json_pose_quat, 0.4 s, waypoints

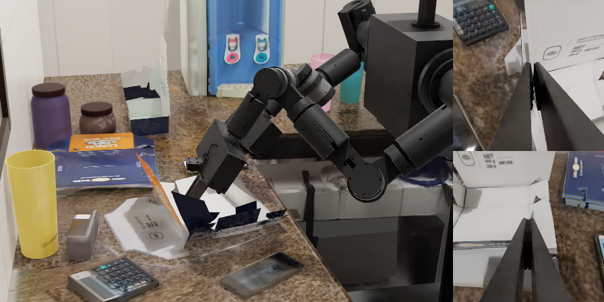R 509 29 81, 71 18 -68, 24 -97 0, 0. L 607 247 107, 52 -10 -85, -2 -99 11, 2. Camera 801 1649 796, -18 -91 -38, -98 19 0
{"right": {"position": [0.509, 0.029, 0.081], "rotation": [0.051, -0.909, -0.111, -0.398], "gripper": 0.000}, "left": {"position": [0.607, 0.247, 0.107], "rotation": [0.053, 0.962, 0.007, 0.268], "gripper": 0.002}}

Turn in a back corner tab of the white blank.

{"right": {"rotation": [0.051, -0.909, -0.112, -0.398]}, "left": {"position": [0.624, 0.251, 0.087], "rotation": [0.071, 0.978, 0.017, 0.194], "gripper": 0.000}}
